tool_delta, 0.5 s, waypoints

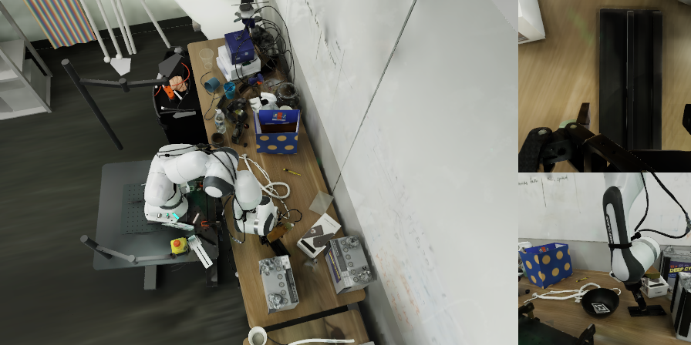R 81 1948 586, 19 94 -29, -84 0 -54, 84. Camera 1980, 0 89 46, 100 0 0

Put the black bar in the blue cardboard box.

R495496524500500502501
